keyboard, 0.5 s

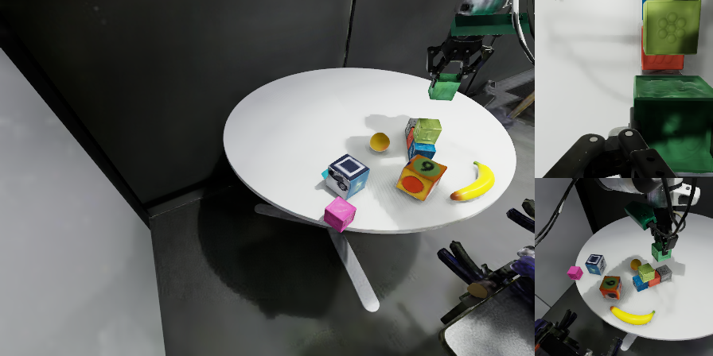R 465 326 645, 2 100 -1, -95 2 30, 48. Camera 524, -6 71 70, 100 8 0

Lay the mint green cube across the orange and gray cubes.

> f40 w2 x40
